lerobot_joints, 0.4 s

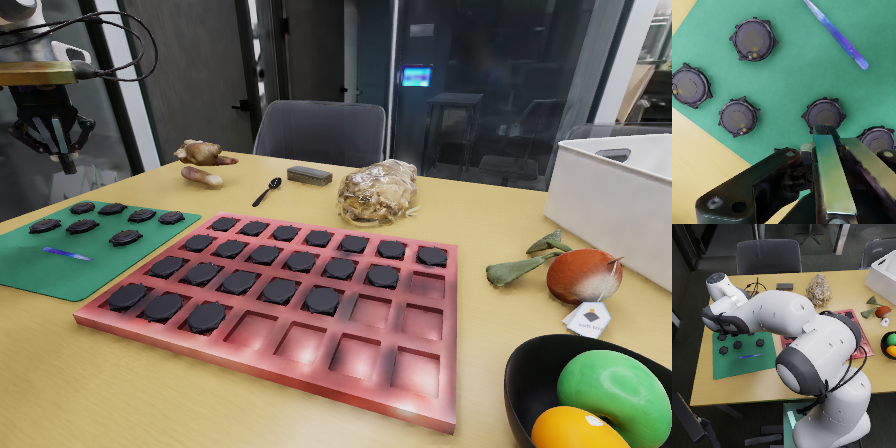R joints 15 14 26 -111 -8 121 -6, 457 378 141, -2 -2 -100, -78 62 1, 0. Camera 156 -345 330, 78 41 -47, 46 -89 -2
{"j1.pos": 15.4, "j2.pos": 13.6, "j3.pos": 25.8, "j4.pos": -111.3, "j5.pos": -8.5, "j6.pos": 121.4, "j7.pos": -6.3, "grip.pos": 0}

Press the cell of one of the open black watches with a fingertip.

{"j1.pos": 16.7, "j2.pos": 21.2, "j3.pos": 26.6, "j4.pos": -113.1, "j5.pos": -14.0, "j6.pos": 130.9, "j7.pos": -16.1, "grip.pos": 0}
